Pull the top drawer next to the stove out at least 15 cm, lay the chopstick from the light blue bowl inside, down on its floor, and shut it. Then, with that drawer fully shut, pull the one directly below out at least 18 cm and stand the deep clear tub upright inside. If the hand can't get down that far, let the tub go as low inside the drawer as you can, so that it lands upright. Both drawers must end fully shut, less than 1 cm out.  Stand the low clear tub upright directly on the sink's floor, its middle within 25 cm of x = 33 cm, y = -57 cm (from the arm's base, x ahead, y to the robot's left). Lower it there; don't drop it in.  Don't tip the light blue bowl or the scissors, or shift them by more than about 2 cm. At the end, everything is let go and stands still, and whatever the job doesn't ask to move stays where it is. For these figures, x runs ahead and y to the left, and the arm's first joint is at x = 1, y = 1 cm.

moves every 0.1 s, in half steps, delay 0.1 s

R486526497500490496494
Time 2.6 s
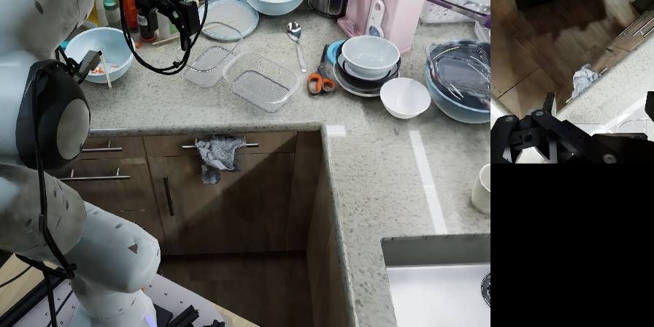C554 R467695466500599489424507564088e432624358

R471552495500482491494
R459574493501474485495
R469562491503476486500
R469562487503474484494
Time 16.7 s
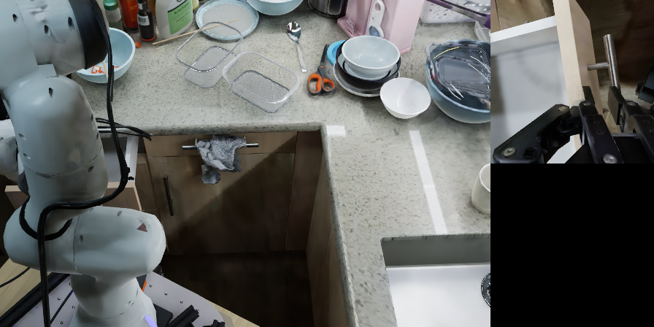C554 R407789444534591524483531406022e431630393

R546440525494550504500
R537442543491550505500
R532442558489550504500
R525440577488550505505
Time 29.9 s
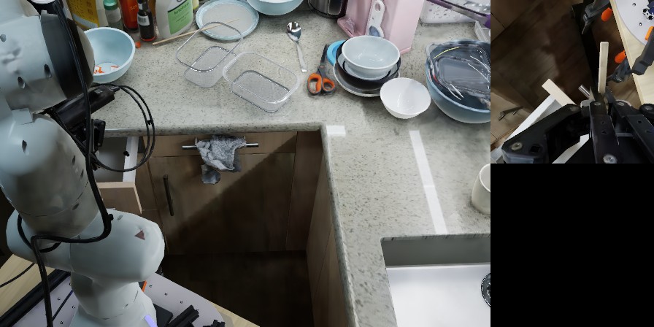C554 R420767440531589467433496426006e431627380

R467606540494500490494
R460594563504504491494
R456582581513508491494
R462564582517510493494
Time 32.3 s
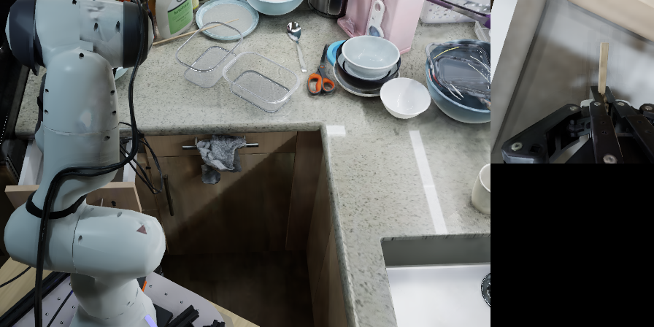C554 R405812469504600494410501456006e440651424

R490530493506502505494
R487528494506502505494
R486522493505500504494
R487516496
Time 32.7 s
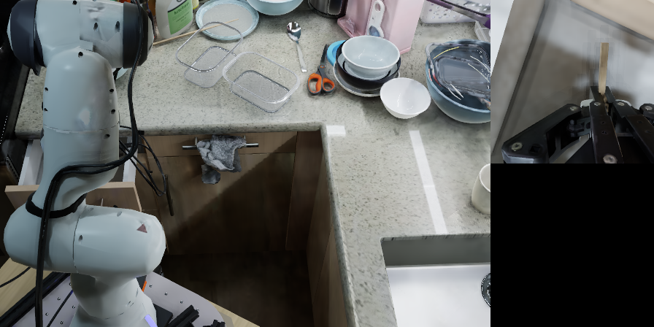C554 R405815468503600495410501457006e440653425

R488510497
R489508499
R489508499
R489508499
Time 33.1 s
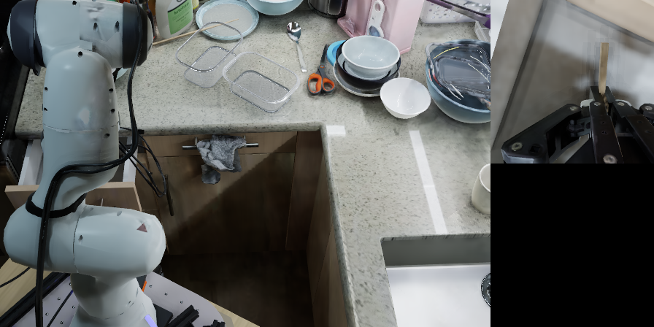C554 R405815468503600496410501456006e439653425

R490508497
R493508496
R496504498
hold
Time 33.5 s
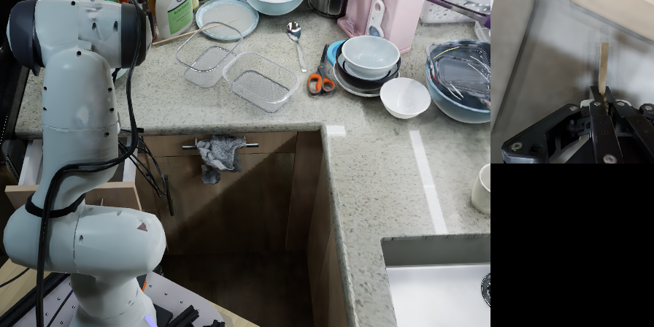C554 R404816468502600497410500456006e439654426

hold
hold
hold
R500498500500500500516
R500498500500500500516
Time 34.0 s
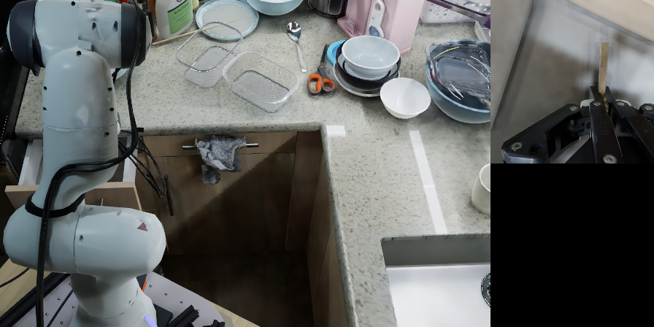C554 R404816468502600497410500457006e439654426

R500498500500500500515
R500498500500500500506
hold
hold
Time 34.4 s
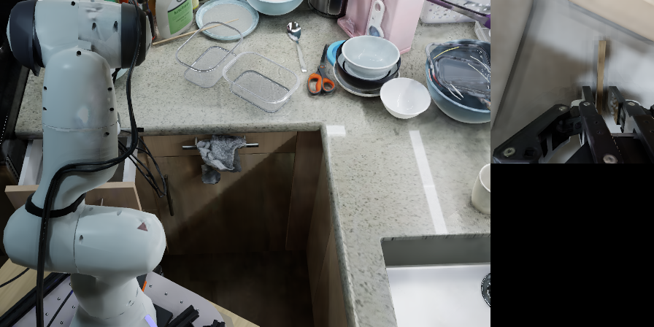C554 R404816468502600497410500457022e439653425

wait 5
R502452496
R501406494
R507364481501494494491
R520338463502486487491
R534342425501478480480
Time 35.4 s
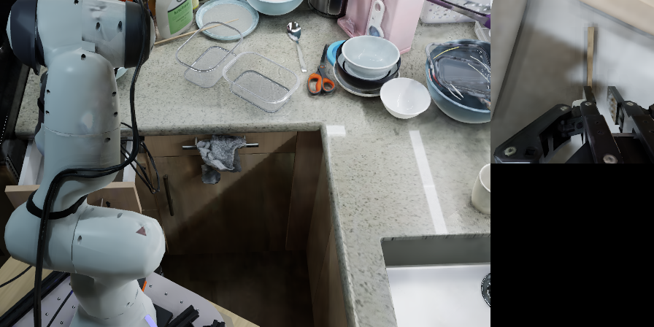C554 R401804470500600498410500456012e441646418

R536386426500482482488
R542400405500478478489
R542438396496480480500
R540462386494482481500
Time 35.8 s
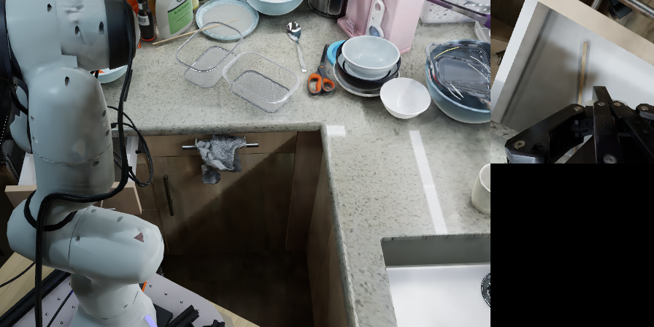C554 R403788460508600500415507448000e438634402

R542480382494484481500
R537488411494488486500
R533496414495488488500
R529502414495488488500
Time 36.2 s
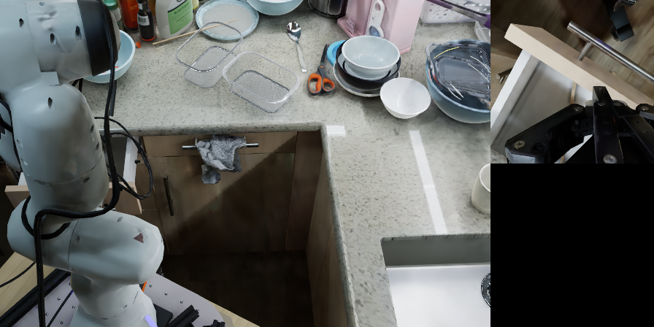C554 R406787447514599498419511443000e435629392

R527510404493488488500
R519506425495490491500
R516524436498488490500
R513542446500486491500
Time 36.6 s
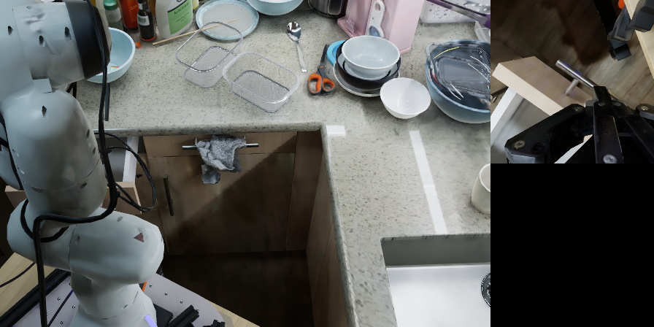C554 R409790435519598495422512438000e433629390

R509548453499488493500
R501572462495492497500
R494588477492492498500
R489582490493494501500
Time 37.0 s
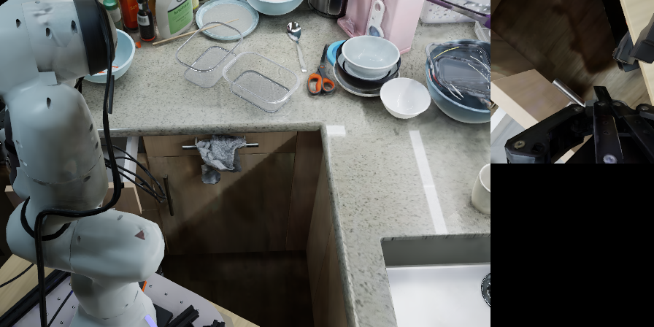C554 R412796429525597499428518433000e434631396

R486580506496492500500
R487576522501486498500
R490558539511482496500
R491544551516478494500
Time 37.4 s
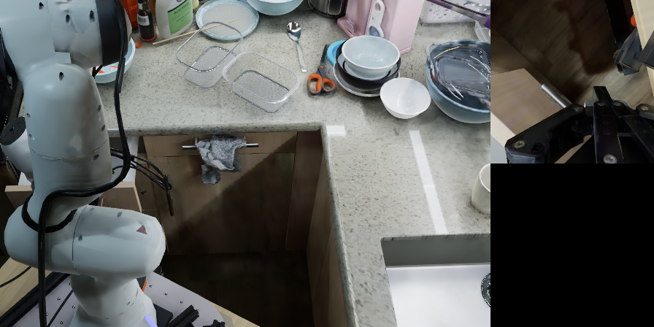C554 R411806431524597501433518428000e435638408

R492530572523474494500
R494520590529470490500
R495514578524478492500
R494510595529476492500
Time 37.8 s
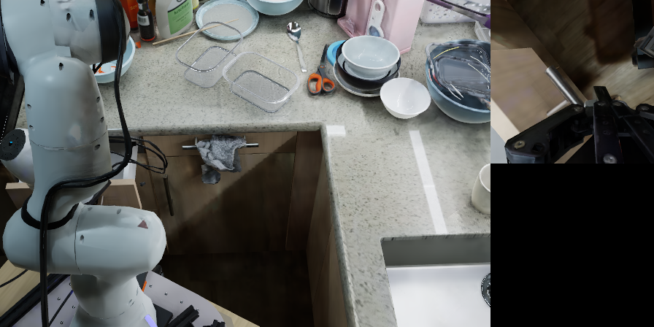C554 R410809438525596515443527422000e433642413

R494510608531474491500
R494508595527478491500
R492510603529476490500
R491510609532474489500
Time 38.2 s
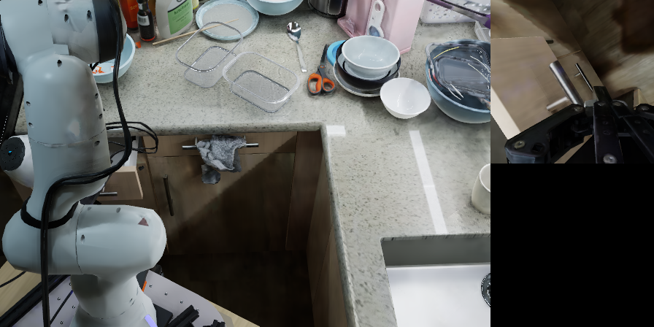C554 R410809449525592530454539420000e432644416

R490510593529478492500
R488508601529478490500
R489508608532478489500
R491506596529480490500
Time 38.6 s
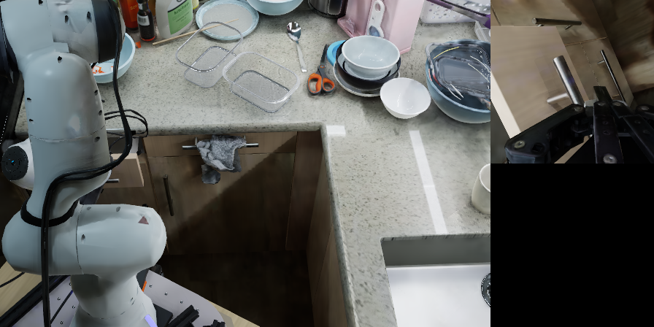C554 R409810460524586545465551421000e430647419

R489504604533480487500
R488504606531480486500
R488502597531482486500
R488502592529484487500
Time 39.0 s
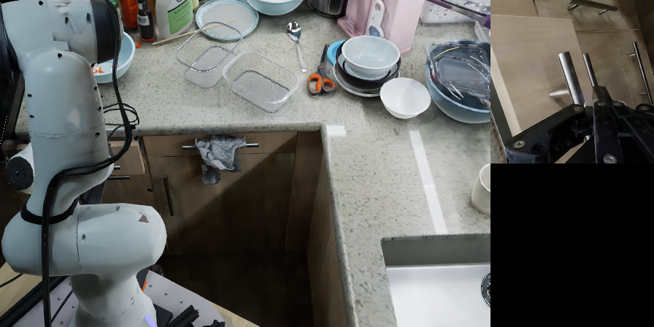C554 R409811471524578558476563426000e429650422

R488500583526486488500
R489498573523488489500
R491498564520488492500
R491496556517490493500
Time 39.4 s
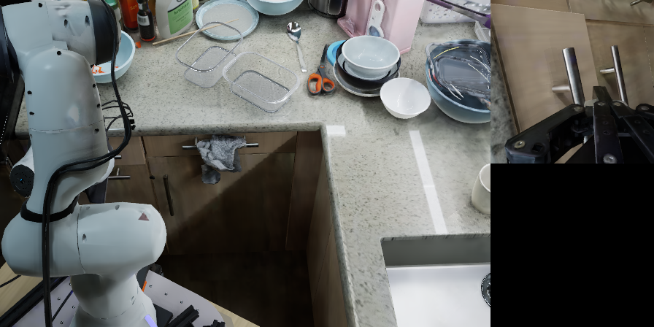C554 R408811480523571567484571431000e427653424

R493496546514494494500
R493492541512494493500
R493490541512494493500
R493488541513492491500
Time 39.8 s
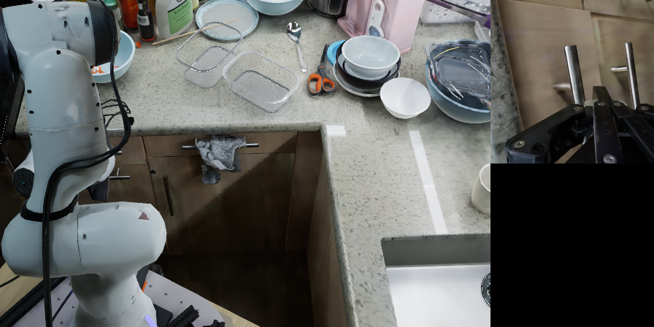C554 R408811483523568570487573433000e426655426

R494486544515492492500
R492484543513492491500
R492484539512494493500
R492484534510496494500
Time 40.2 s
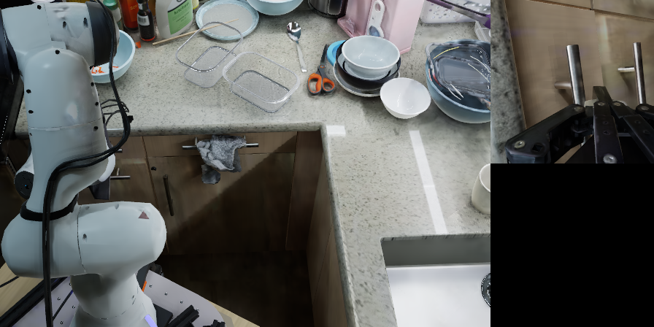C554 R408811485522566572490575435000e426656426

R494484530510496494500
R492484530510496494500
R493484528509496495500
R493484528507496495500
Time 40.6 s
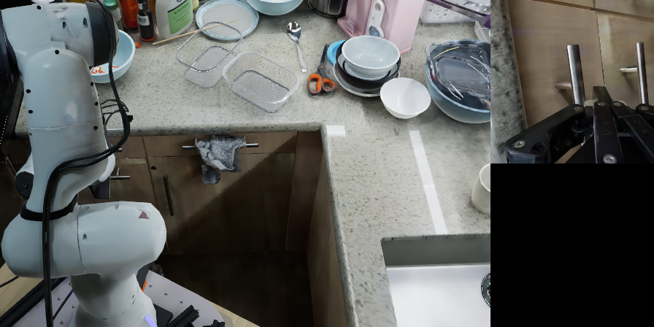C554 R408811485523565573490576436000e425656426

R493484528507496495500
R493484523506496496500
R493484523506498496500
R493484523506498496500
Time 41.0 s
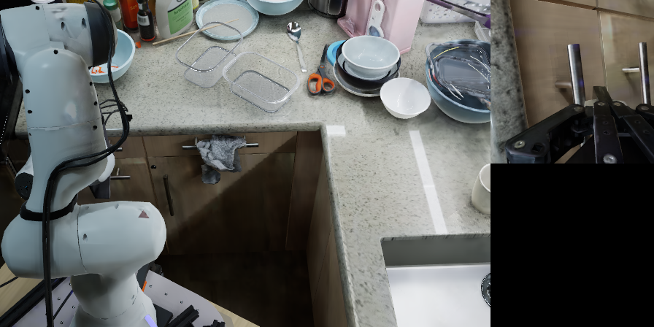C554 R408811485523564573491576436000e425657426

R493484523506498496500
R504498497497494492514
R513514473490490488505
R514514471490490488500
R527532464486490487504
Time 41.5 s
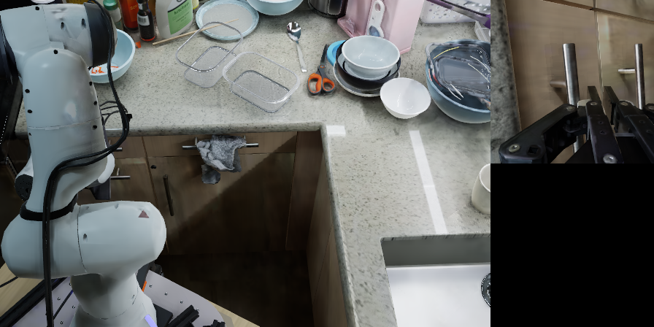C554 R408812485522565573495576435004e425657427

R538556450480490486508
R534556450481492489505
R535572461484494492508
R529576476487496496510
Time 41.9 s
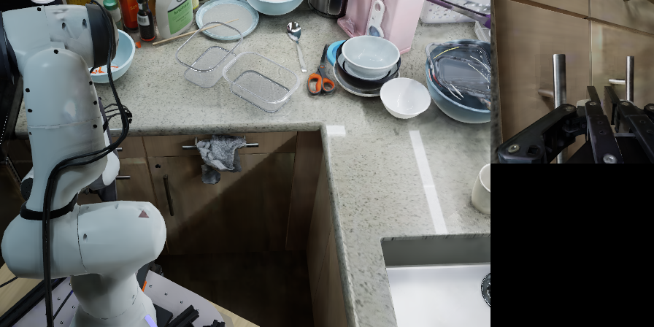C554 R412817482523566571502573432013e425660429

R529578487488498497509
R522566491489502499500
R520562492491502500510
R518556491491502500510
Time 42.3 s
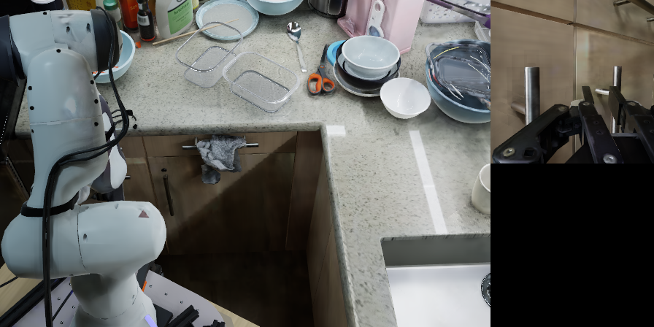C554 R414823483523567571504572431024e425665432

R520552490493502501508
R521550488493504501500
R520546487493504501500
R518544486493504501500
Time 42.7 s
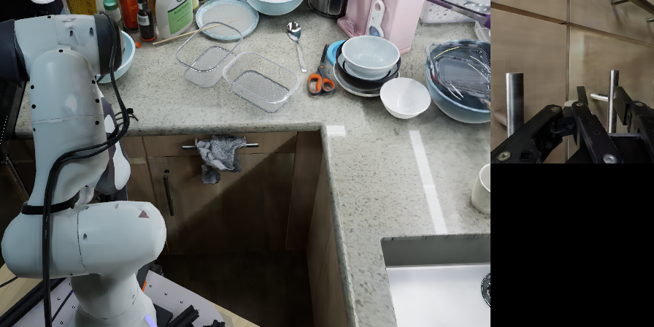C554 R416827484522567571505572430033e425668434

R518542486493504501500
R518542486493504501500
R519538485495504502500
R516532481495504502500
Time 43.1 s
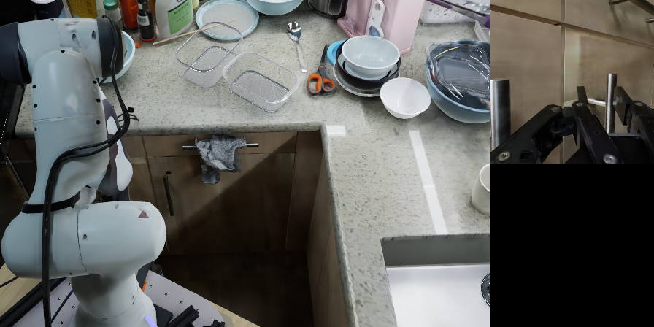C554 R416830485523567570505571430033e425671435

R514528480495504502500
R513524478495504502500
R512520479495504502500
R512520479495504502500
